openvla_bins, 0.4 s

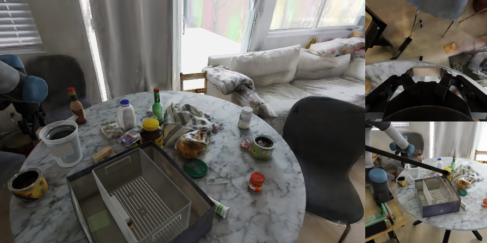R -582 42 817, -3 83 56, -14 -55 82, 73. Camera 557, 2 -82 -57

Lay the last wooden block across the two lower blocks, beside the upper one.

128 127 127 128 128 128 99
